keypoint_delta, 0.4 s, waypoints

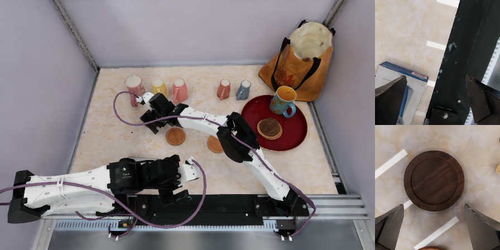R -176 823 484, -57 70 44, 61 0 79, 87. L -67 732 167, 58 80 16, 26 1 -96, 86. Camera 855, -3 87 49, 100 4 0

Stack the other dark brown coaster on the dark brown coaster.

R496517501498501497503501504 L500500500501500496499500504
